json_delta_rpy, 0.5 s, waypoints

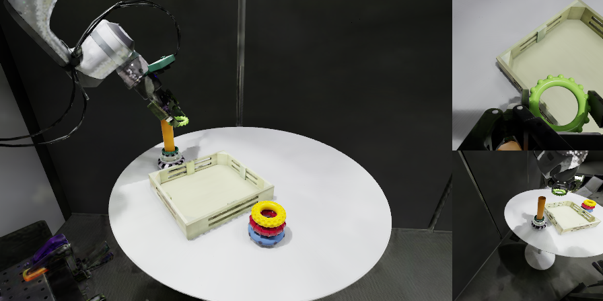R 618 184 212, 40 -48 -78, -77 -63 -1, 65. Camera 187 -489 531, 60 64 -48, 72 -69 0

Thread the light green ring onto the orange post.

{"arm": {"position": {"x": 9.2, "y": 89.7, "z": 29.0}, "rotation": {"roll": 0.9, "pitch": 0.6, "yaw": -0.8}, "grip": 0.29}}
